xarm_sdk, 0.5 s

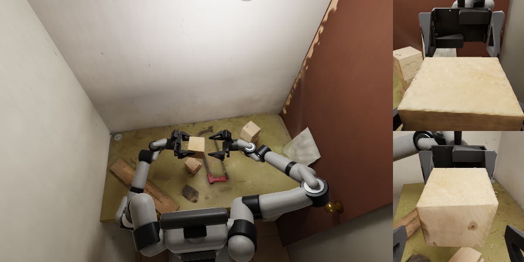R 404 -106 333, 17 97 -20, 98 -18 0, 89. L 421 -22 319, -18 -98 -6, -98 18 0, 78. Camera -138 -10 1304, 55 -3 -84, -10 -99 -3
right.set_servo_cartesian([403.7, -106.2, 333.1, 179.2, -78.7, 80.6])
right.set_gripper_position(838)
left.set_servo_cartesian([421.2, -22.3, 319.3, -180.0, -86.6, -100.2])
left.set_gripper_position(739)

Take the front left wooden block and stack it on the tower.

right.set_servo_cartesian([409.3, -75.9, 311.0, 183.9, -77.9, 75.7])
right.set_gripper_position(850)
left.set_servo_cartesian([421.1, -22.4, 319.1, -180.0, -86.6, -100.2])
left.set_gripper_position(580)
